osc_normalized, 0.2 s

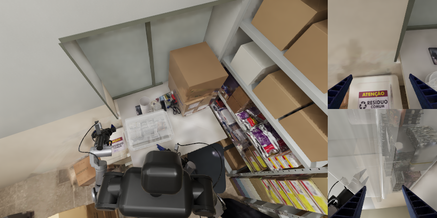R 279 22 112, 66 75 -7, -7 -3 -100, 66. L 389 431 212, 78 30 -55, 35 -94 -1, 103. Camera 45 -31 1277, 43 1 -90, 4 -100 0

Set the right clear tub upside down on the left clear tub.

[-0.039, -0.050, 0.002, 0.000, 0.000, 0.000, -0.28, 0.000, 0.000, 0.000, 0.000, 0.000, 0.000, -1.00]
